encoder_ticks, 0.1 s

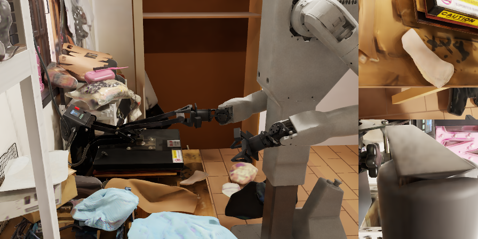R joints 15 -11 28 104 85 -32 -6, 508 -69 263, 100 -4 -1, 1 0 100, 42. L joints -45 19 12 -124 43 38 16, 317 253 216, 67 -48 -57, -15 -83 53, 55. Torso joints -135. Base. Camera 651 1492 819, -9 -93 -34, -100 10 0
2223,1927,2367,3229,3016,1682,1984,42,1539,2268,2182,635,2538,2480,2226,55,-135,0,0,2048

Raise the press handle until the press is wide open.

2223,1927,2366,3217,3012,1686,1972,41,1539,2268,2182,635,2538,2480,2226,55,-135,0,0,2048
